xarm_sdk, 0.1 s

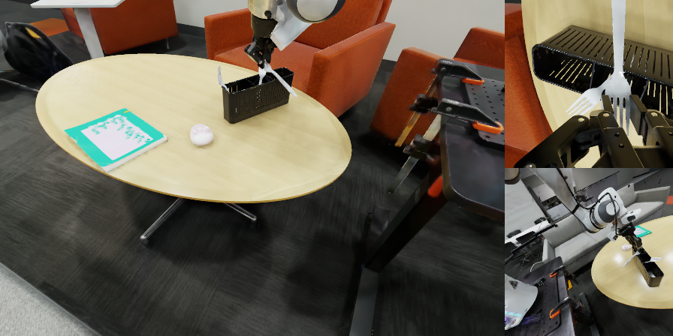R 642 -54 180, 16 -42 -90, 31 88 -35, 23. Camera 359 611 454, 30 -65 -70, -89 -45 3
arm.set_servo_cartesian([642.1, -54.0, 180.2, -158.5, 15.7, 166.6])
arm.set_gripper_position(226)

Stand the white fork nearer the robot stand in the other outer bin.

arm.set_servo_cartesian([632.2, -105.9, 224.6, -161.6, 29.4, 149.3])
arm.set_gripper_position(0)
